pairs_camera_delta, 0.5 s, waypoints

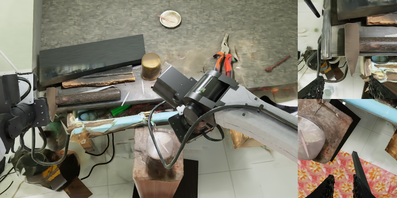R 103 78 756, 2 33 94, 89 -44 13, 23. L -293 25 799, -3 -13 99, 99 -10 1, 50. Camera 836, -1 -41 -91

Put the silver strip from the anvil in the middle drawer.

R: position x=-66 y=+24 z=+31 rotation rx=-4.8 ry=-1.3 rz=-2.4 grip=-1 | L: position x=+9 y=-10 z=+49 rotation rx=+3.7 ry=-1.3 rz=-0.8 grip=-1
